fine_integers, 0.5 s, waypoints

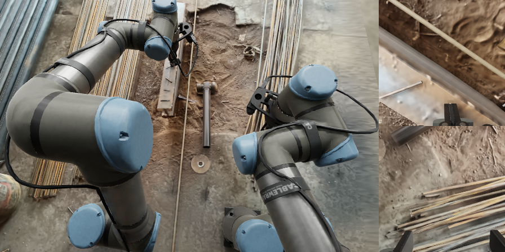R 344 -279 194, 0 -1 -100, 89 -45 0, 87. L 655 82 85, 0 0 -100, -82 -57 0, 2. Camera 137 -55 848, 29 5 -96, 8 -100 -2
34396,-27920,19424,26685,16503,-98,8728,65534,8192,8546,-27836,14519,45,221

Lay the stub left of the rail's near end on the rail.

34394,-27907,19425,26685,16505,-91,8755,65483,8212,8379,-27840,14523,65,12
